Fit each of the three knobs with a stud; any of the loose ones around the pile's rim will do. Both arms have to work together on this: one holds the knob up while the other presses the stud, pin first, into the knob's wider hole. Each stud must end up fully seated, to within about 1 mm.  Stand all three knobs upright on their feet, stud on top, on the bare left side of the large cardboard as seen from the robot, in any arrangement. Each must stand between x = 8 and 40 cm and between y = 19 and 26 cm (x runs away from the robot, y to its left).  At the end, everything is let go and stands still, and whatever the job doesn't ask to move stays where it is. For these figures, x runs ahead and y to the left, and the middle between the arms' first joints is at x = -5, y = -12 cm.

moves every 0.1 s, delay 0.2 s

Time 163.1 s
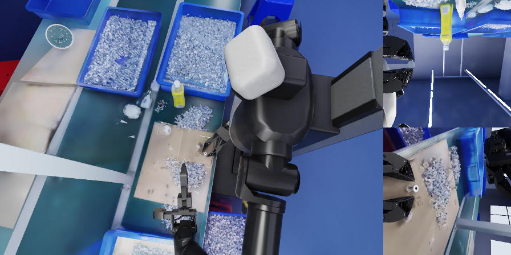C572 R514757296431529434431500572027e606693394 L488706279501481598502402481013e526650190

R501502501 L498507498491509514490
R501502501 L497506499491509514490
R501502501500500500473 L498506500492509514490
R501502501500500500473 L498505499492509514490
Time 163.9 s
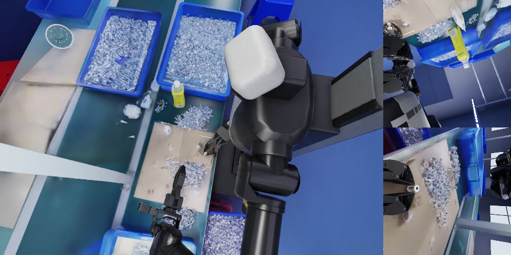C572 R514757297430528434431500572011e606693394 L487713278528514595540408501013e523646190

R501496500 L498505499492509514490
R501490500 L499506499492509514490
R501485500 L499506499491509514490
R498480500 L499506499491509514490
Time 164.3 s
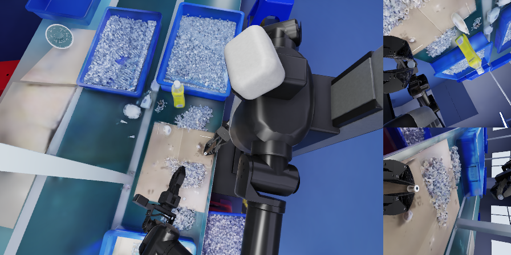C572 R515757297431530434431499572011e607692395 L487717277536532588558419506013e522643190

R495478499 L499506499491509514490
R495479499 L499506499491509514490
R493480497498498501490 L499506499491509514490
R492482496499497501490 L500506499491509513490
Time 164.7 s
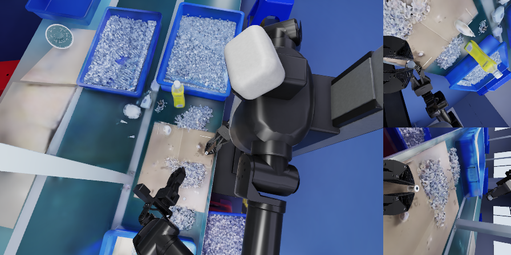C572 R515752297431531434431500572011e608690397 L486720276538551577574434507013e521640189

R487484496499497502490 L500506499491509513490
R486485493499496502490 L499506499491510514490
R484487493499495502490 L499506499491510514490
R482486491498495502490 L500506499492509514490
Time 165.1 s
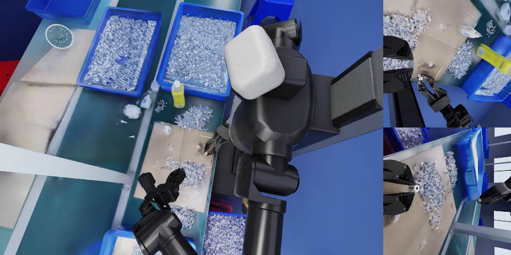C572 R514750295436532430426500568011e607691398 L485723275535568565587451504013e521638189

R482488491499495502490 L500506499492509514490
R482487491499495502490 L500506498491509513490
R483487491498495502490 L500506499491509513490
R483487490498494502490 L500506501491510514490
